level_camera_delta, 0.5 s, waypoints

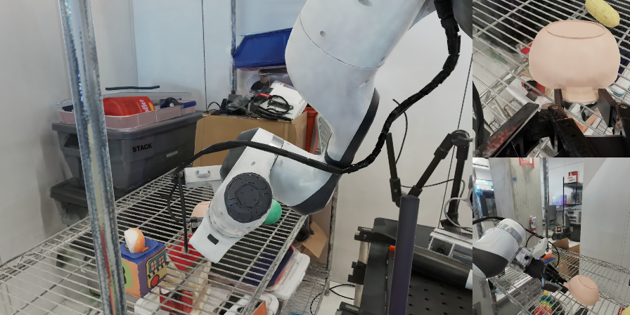R -39 413 740, -16 58 79, 98 -2 22, 41. Camera 469, 0 31 95, 100 0 0

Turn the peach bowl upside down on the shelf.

R507524494504502503461
